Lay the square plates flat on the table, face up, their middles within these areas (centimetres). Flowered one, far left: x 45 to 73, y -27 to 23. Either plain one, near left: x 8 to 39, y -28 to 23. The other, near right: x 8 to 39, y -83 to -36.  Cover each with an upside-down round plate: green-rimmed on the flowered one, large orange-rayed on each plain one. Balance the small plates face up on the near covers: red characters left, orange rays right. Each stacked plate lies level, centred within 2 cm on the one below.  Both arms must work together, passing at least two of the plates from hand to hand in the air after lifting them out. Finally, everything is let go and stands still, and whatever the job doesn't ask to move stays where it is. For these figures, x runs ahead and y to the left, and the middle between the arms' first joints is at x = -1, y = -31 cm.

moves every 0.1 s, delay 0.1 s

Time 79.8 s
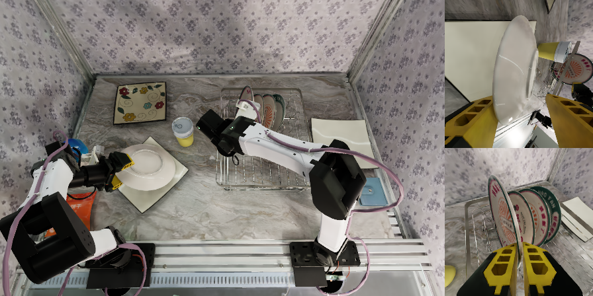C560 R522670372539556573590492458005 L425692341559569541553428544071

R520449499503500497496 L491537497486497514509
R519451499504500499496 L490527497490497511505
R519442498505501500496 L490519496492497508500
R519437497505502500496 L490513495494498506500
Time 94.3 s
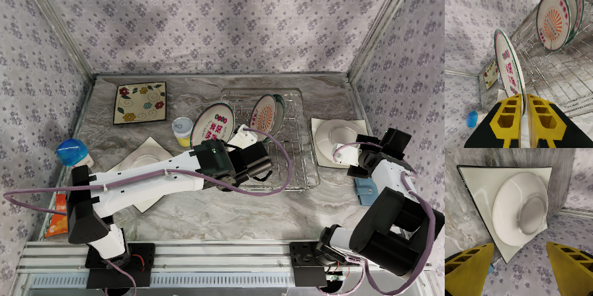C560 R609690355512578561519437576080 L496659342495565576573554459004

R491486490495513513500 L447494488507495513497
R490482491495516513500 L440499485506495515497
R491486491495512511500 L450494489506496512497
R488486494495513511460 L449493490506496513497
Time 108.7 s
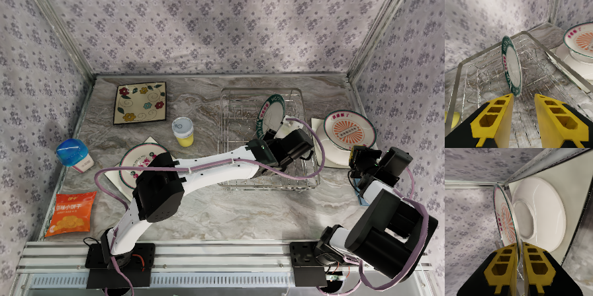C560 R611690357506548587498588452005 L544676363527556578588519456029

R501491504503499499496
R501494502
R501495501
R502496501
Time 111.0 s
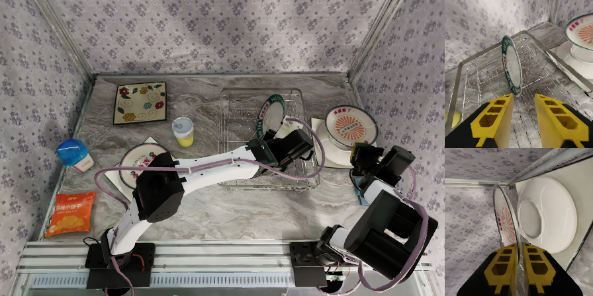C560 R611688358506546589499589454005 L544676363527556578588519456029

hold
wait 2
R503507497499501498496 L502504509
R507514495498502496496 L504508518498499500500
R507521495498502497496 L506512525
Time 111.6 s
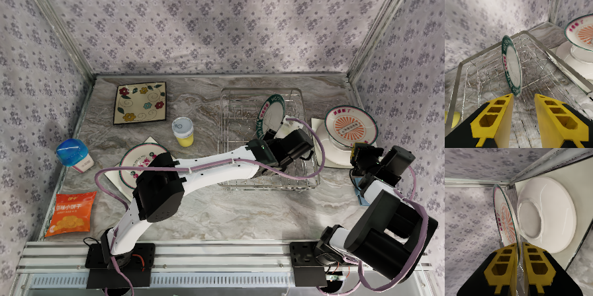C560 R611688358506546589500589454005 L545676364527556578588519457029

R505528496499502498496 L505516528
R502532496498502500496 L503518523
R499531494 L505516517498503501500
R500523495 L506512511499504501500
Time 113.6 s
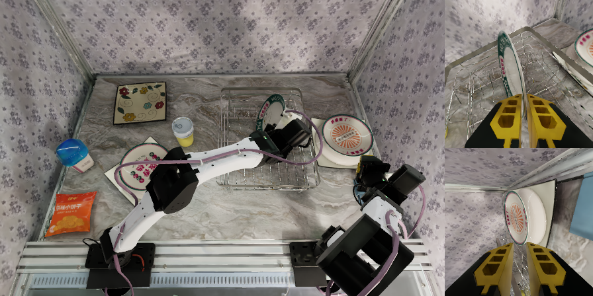C560 R612686344511548587501588452018 L547683374525558578589518457004

R488472485496497507500 L498478500500500495497
R487472487497497506522 L500468496501501496497
R487474488498497505522 L503459491503501497497
R488482490498497505512 L509447484505502497497
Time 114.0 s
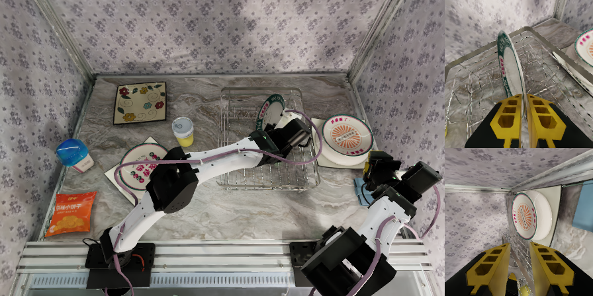C560 R613676341512547587502588452039 L547683374526558577588518457004

R490488493499497504500 L514437478508502497497
R489495496498497505500 L513439478510501498497
R490497497498498505500 L511442473511502499497
R491496498499498504500 L508445471510502500497
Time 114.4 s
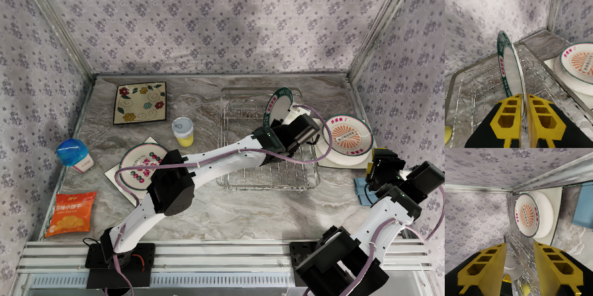C560 R613674340511547587502588452040 L552671370530553579587518455004

R491496498499498504500 L505446474510501499497
R491496498499498504500 L500435475511500496497
R491495498499498504500 L495430475512500494497
R492496498499498504500 L490430477511499494497
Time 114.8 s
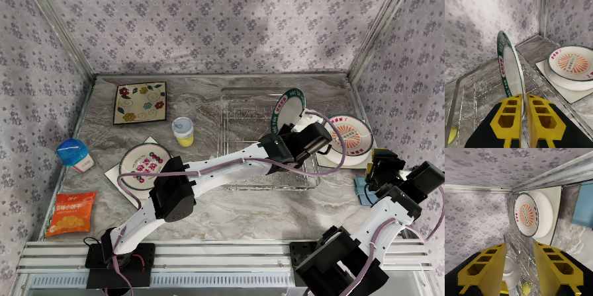C560 R612673340511548587502588452040 L557666363533550580585522451004

R493498498499498503500 L480422479508497485497
R494502498499499503500 L480431485507496485497
R496503499 L474432487504494480497
R498502499 L469435496503491475497
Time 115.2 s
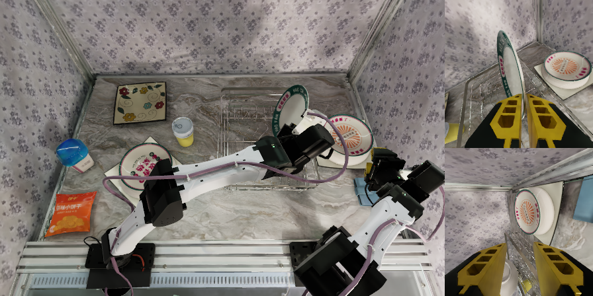C560 R611672340509548587500588452040 L553655358536546581585520452004

R500501500 L461439501501489472497
L465443503501490474497
L463443511501490472497
L460448518501489472497
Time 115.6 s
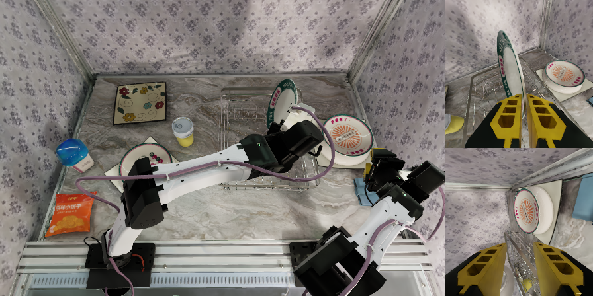C560 R611673339509548587500587451040 L544648359536542584591504459004

L458454519500490473497
L458456520500490473497
L460457518500491473497
L460458518500492473497
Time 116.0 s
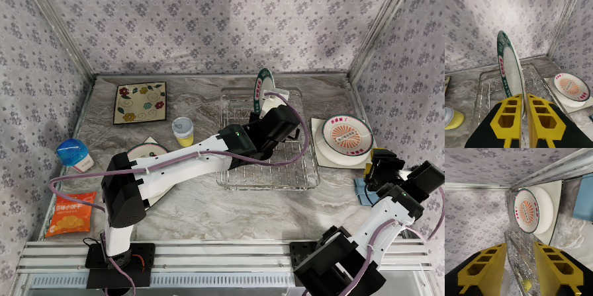C560 R611673339509548587500587451040 L531646368532540586595490470004

L472460510501494477497
L471462510502494477497
L469464511502494477497
L462468514501494476497
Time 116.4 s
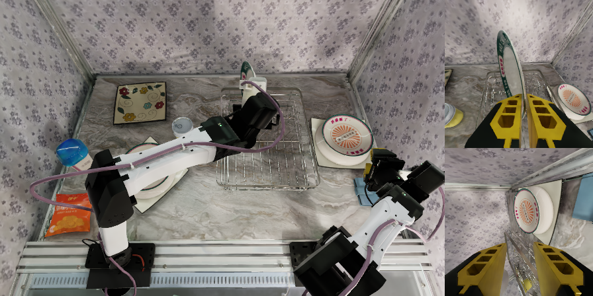C560 R611673339509548587499587451040 L523645373531539587595479476004

L469465512503495479497
L469463512504494478497
L470463510504495477497
L464466513503494475497
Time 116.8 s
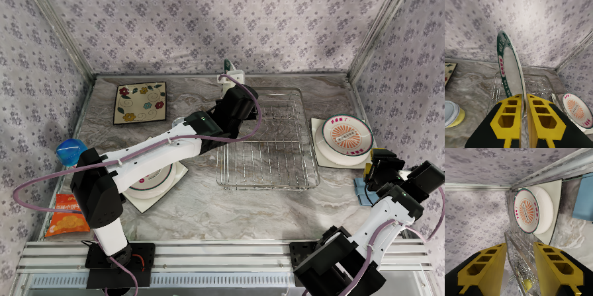C560 R611673339509548587499587451040 L513645380528538588594468484004

L471466509504495478497
L469465510505495478497
L470466509506495477497
L465468511505495476497
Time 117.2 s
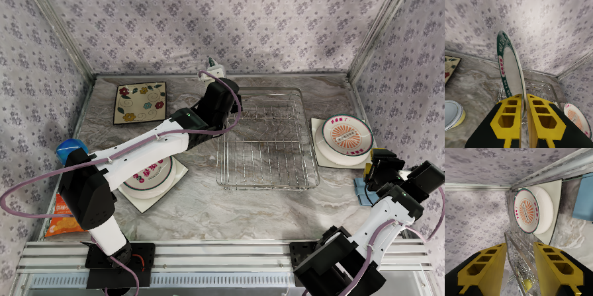C560 R611673339509548587499587451040 L503646386525537589590458492004

L472465508506496479497
L472465509507495479497
L472465508507496478497
L466468510507495476497
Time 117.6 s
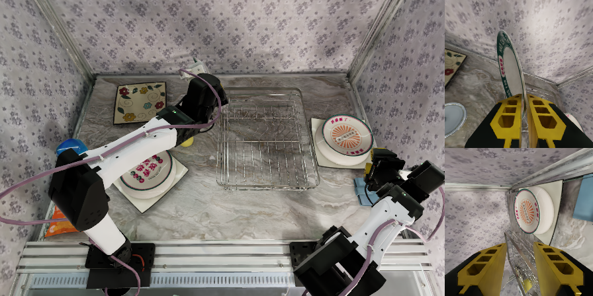C560 R611672340509548587500588452040 L493648392522536591585448500004

L472466507507496480497
L472465507508496479497
L473465506509497478497
L467467508509496477497
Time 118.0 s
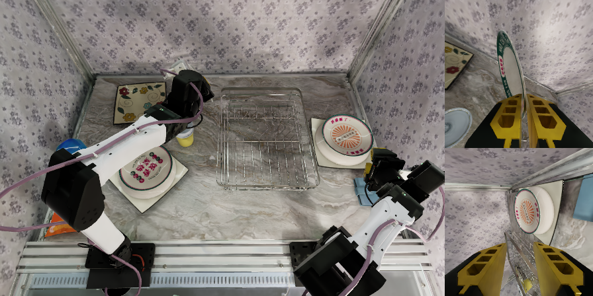C560 R611672340509548587500588452040 L482650397520535592578438507004

L473466505510496481497
L474465506510496480497
L474465505511497479497
L468466508511496478497
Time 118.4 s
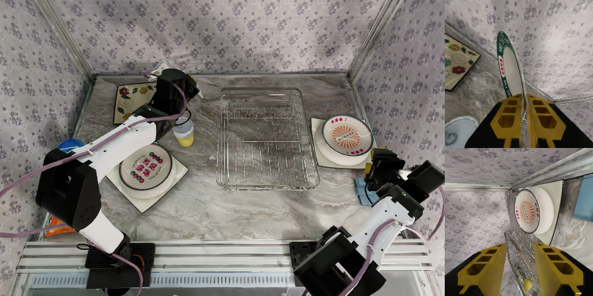C560 R611672340509548587500588452040 L472652402517534593570430513004

L473464505511496482497
L474464505512496482497
L475465505513497481497
L469469507513496479497
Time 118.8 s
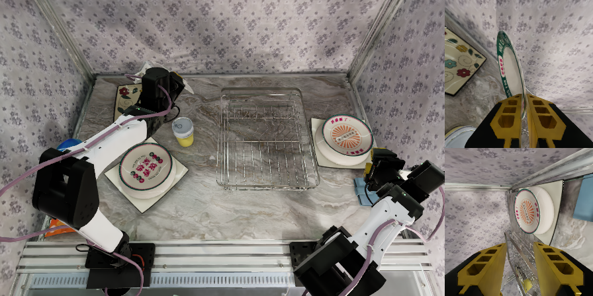C560 R611672340509548587500588452040 L459654407513531594559421518004

L475468505512497483497
L474468505512497483497
L476471506512497482497
L471477508512497481497
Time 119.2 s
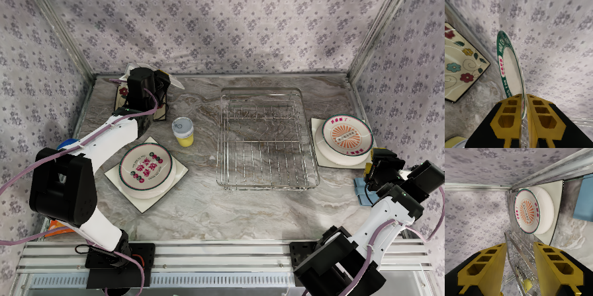C560 R611672340509548587500588452040 L449654410509528596549415520004

L477478506511497484497
L477483507511497485497
L478488508510498484497
L473495510510498483497
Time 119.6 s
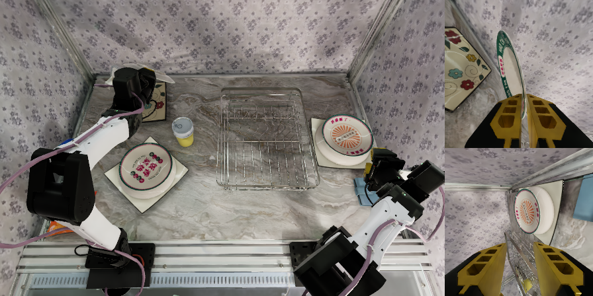C560 R611672340509548587500588452040 L438654413505523597537409520004

L478494508508498486497
L479495508509498486497
L481495508510499485497
L476498509511498483497
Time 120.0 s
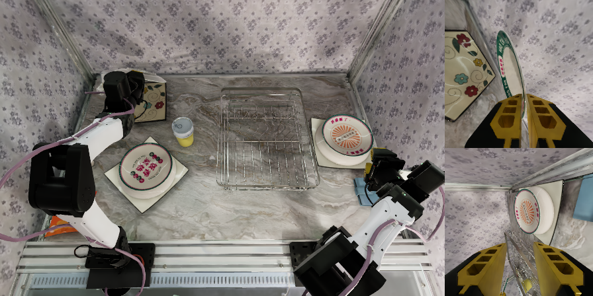C560 R611672340509548587500588452040 L428659416501522597525406522004

L480496506510498486497
L483498506509498487497
L490497505510499488497
L490498506510500488497
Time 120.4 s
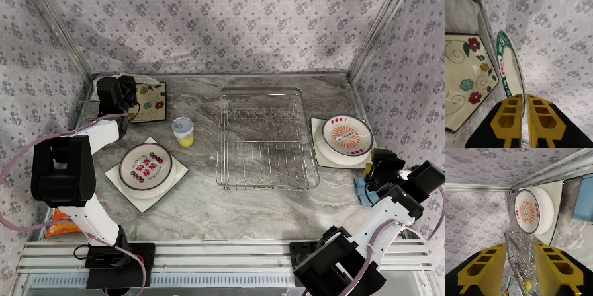C560 R611672340509548587500588452040 L419667418497522597512403522004

L489499504509500489497
L493497503508500491497
L498493502508501493497
L503490502508501494497
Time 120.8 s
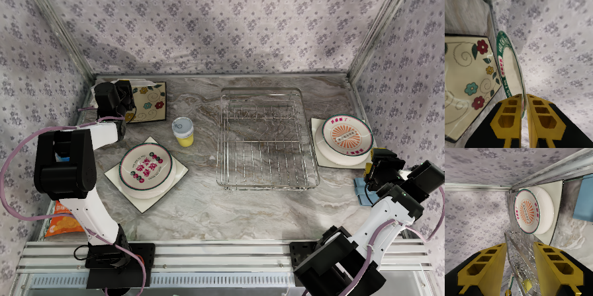C560 R611672340509548587500588452040 L415673419495523597506403523004

L503489502508502495497
L502490501507501496497
L501492501507501496497
L501492501506501496497
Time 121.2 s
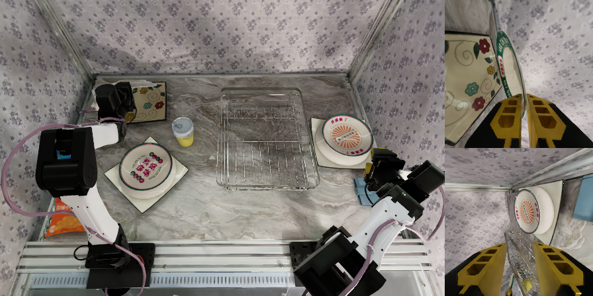C560 R611672340509548587500588452040 L414675419495523597504403523004

L501492501506501496497
L501489500506501497497
L502486500507502497497
L503485500507502497497
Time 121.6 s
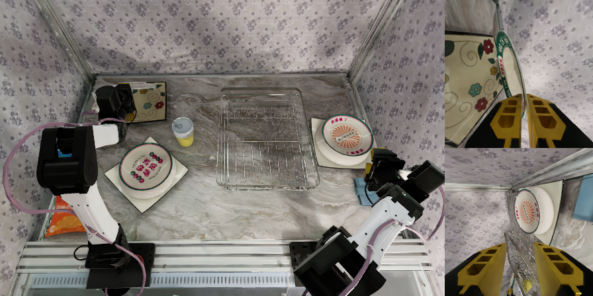C560 R611672340509548587500588452040 L414677419495524597502403524004

L504484501507502497497
L505485500507502498497
L505485500507502498497
L504486500506502498497
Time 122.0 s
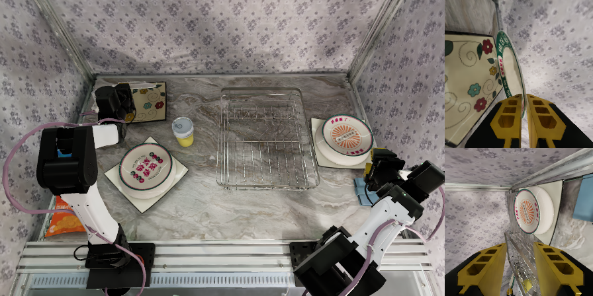C560 R611672340509548587500588452040 L414676419495522597501402522004

L503488501505501498497
L502490501504501499497
L501493500
L501496500
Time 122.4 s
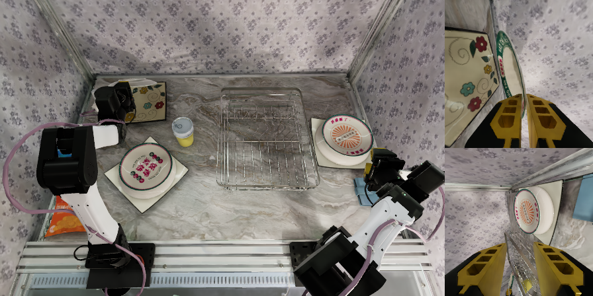C560 R611672340509548587500588452040 L414673420497518598500402518004

L500498499
hold
hold
hold
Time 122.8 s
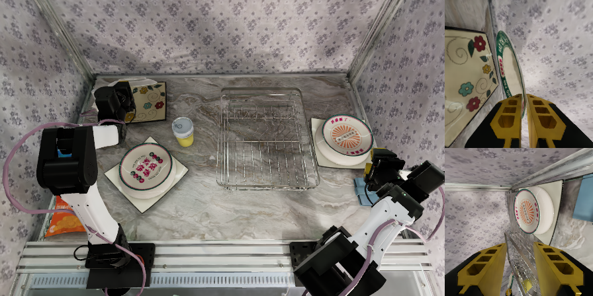C560 R611672340509548587500588452040 L414673419497518598500402518004

L500498500
hold
L503502506
L505505511501500500497
L505513511
L503520511
L502522509
L502520507
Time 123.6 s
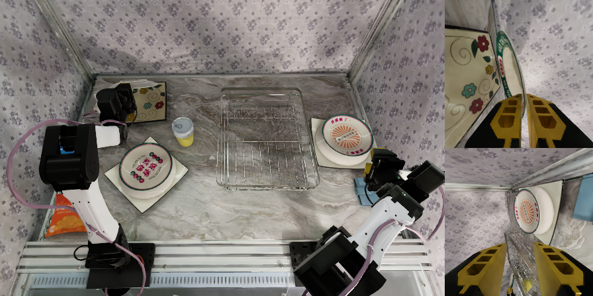C560 R611672340509548587500588452040 L414679421497519598500402519004

L503514506
L503512504501500500497
L503511503
L503512503
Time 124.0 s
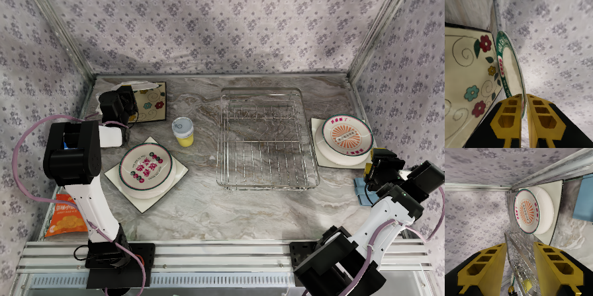C560 R611672340509548587500588452040 L414680422497516599500401516004

L503513502
L503514502
L502513502497500500514
L502513502497500500509
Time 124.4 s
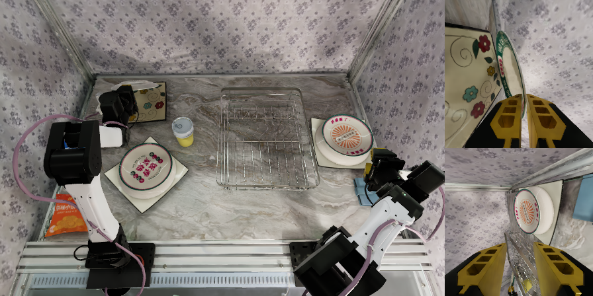C560 R611672340509548587500588452040 L414680422497515599500401516005

L502513502497500500507
L502516501496500500500
L502515501496500500500
L502510501497500500500
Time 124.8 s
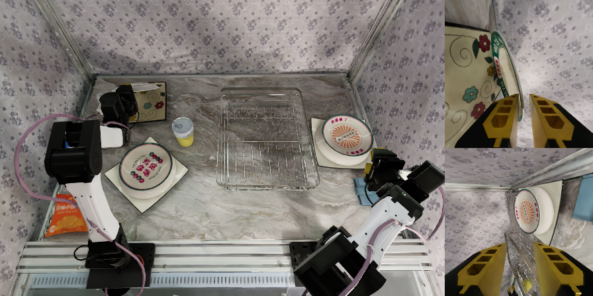C560 R611672340509548587500588452040 L415682422497516599500401516013

L501511496490500500500
L500515492482500499500
L500518489474499499509
L500511488472500499509
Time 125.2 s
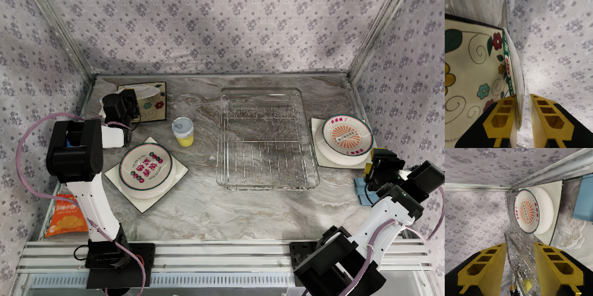C560 R611672340509548587500588452040 L415691420498531595499405531016

L500501489473500500523
L499499489473500500518
L500505487471500500527
L500513485469500500518
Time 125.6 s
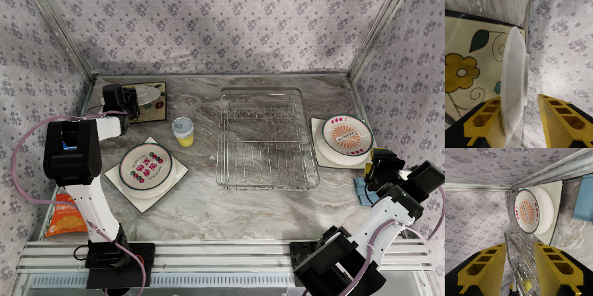C560 R611672340509548587500588452040 L415692420498555583498417555051

L500518485468500501525
L499526485468501501516
L499537484468501501517
L498544481469501501510
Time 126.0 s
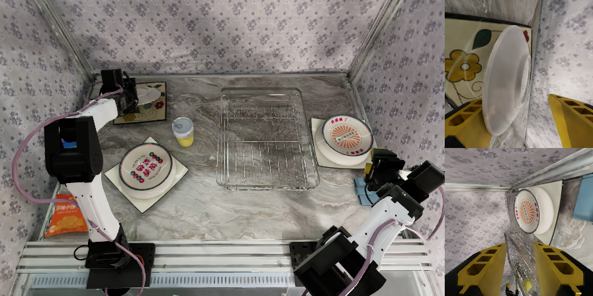C560 R611672340509548587500588452040 L416694422499572570497430572077

L498538482474501501505
L498527486480501502500
L498514487487501502500
L498505488493501502500
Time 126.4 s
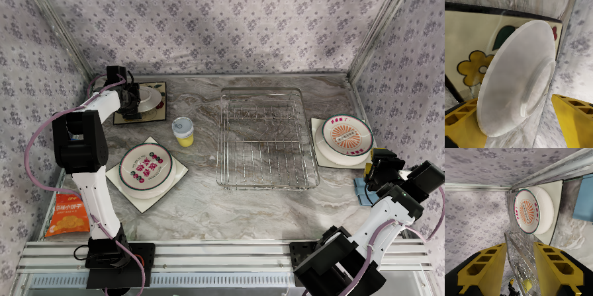C560 R611672340509548587500588452040 L416702421500581558497442581080

L498503485495501502500
L498502483495501502500
L498502479495501502500
L498499478496501502500
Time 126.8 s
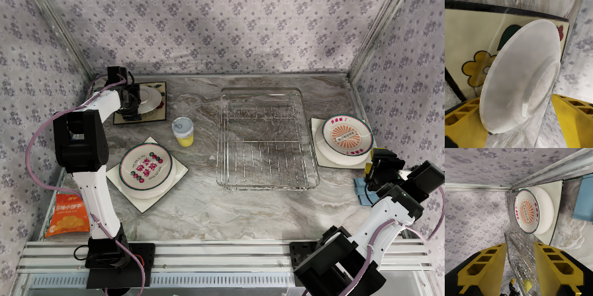C560 R611672340509548587500588452040 L416704419500583556497444583080

L498493477497501503500
L498491473496501502500
L498485470495500502500
L498479468494500502500
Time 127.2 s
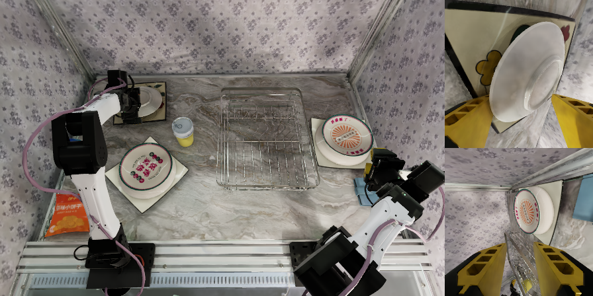C560 R611672340509548587500588452040 L416704416500583556497444583080

L498467468494500502500
L498454468495500502500
L497446470497500502500
L497445471497500502500
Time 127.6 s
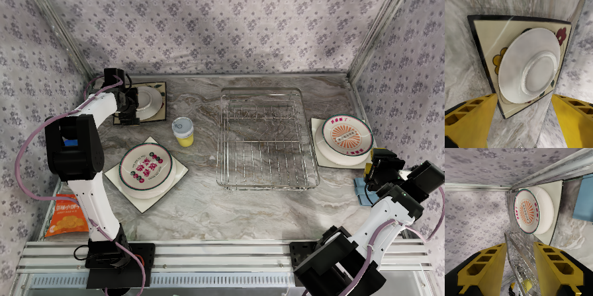C560 R611672340509548587500588452040 L416695410500584555497445584080

L497450476498500502500
L496456479498500502500
L496469481497500502500
L496479482497500502500
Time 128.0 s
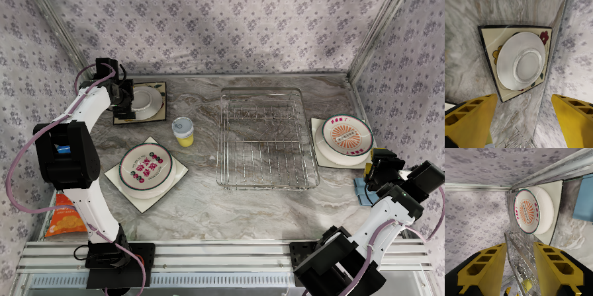C560 R611672340509548587500588452040 L417684409500582557497443582080

L497485483497501502500
L497487484497501502500
L497486484497501502500
L497486485498501502500
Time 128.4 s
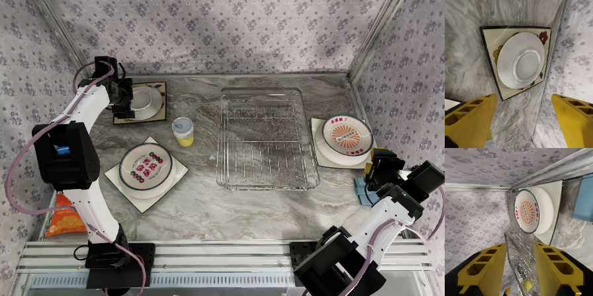C560 R611672340509548587500588452040 L417684408500583556498444583080

L497487487
L498492491
L498500494
L498505496497499501500
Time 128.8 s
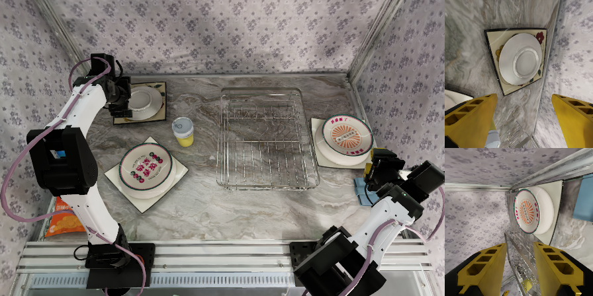C560 R611672340509548587500588452040 L417679405500583556499444583080

L498505498
L499504500
L499503501
L500502502
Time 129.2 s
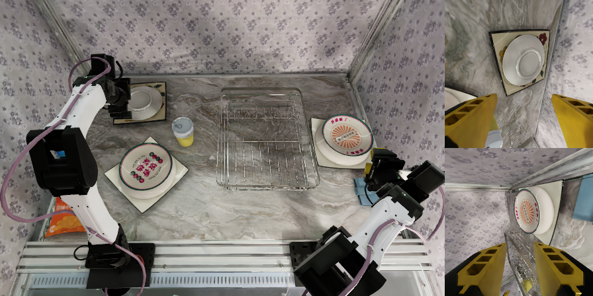C560 R611672340509548587500588452040 L416679404499584554500446584080

L500502502
L500502502
L500502502
L500502502
L500502502
L500502502
L500502502
L500502502
L500502501
L500503501
L500503501
L500503501
L500502501
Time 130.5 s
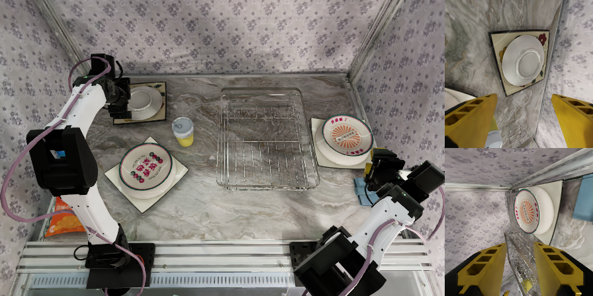C560 R611672340509548587500588452040 L416680404499584554500446584080

hold
hold
hold
hold
